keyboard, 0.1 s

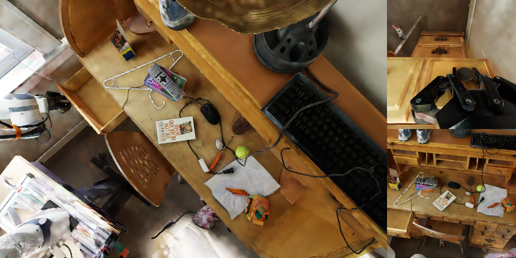R -666 1034 240, 36 88 31, -67 2 74, 33. Camera 1091, 0 100 8, 100 0 0

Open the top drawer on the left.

> a14 s12 x33
